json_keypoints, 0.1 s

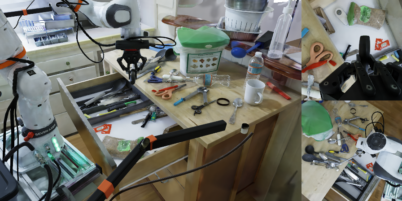R 407 -118 115, -9 -10 -99, -70 71 -1, 25. Camera -248 -829 594, 62 57 -54, 67 -74 0
{"arm": {"points": [417.8, -106.1, 233.6, 422.6, -134.4, 115.0, 390.9, -102.3, 114.6]}}

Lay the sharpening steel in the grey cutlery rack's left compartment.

{"arm": {"points": [396.3, -50.8, 234.9, 392.1, -68.4, 115.8, 379.0, -52.3, 115.7]}}
